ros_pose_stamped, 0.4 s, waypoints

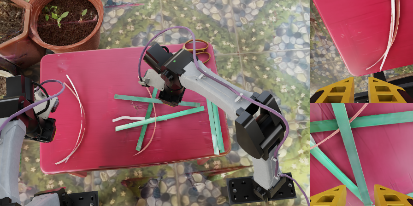R 312 -57 78, 2 2 -100, 90 -44 2, 26. L 211 327 132, 0 0 -100, -28 -96 0, 11. Camera 0 27 1013, 30 -3 -95, -9 -100 0
right_pose: {position: {x: 0.3118, y: -0.0567, z: 0.0778}, orientation: {x: -0.849, y: -0.529, z: -0.015, w: 0.000}}
right_gripper: {position: 0.0263}
left_pose: {position: {x: 0.2111, y: 0.3270, z: 0.1321}, orientation: {x: -0.990, y: 0.143, z: -0.001, w: 0.002}}
left_gripper: {position: 0.0109}

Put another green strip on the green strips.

right_pose: {position: {x: 0.3121, y: -0.0422, z: 0.0710}, orientation: {x: -0.805, y: -0.593, z: 0.006, w: 0.000}}
right_gripper: {position: 0.0274}
left_pose: {position: {x: 0.2111, y: 0.3265, z: 0.1321}, orientation: {x: -0.990, y: 0.144, z: -0.001, w: 0.000}}
left_gripper: {position: 0.0102}
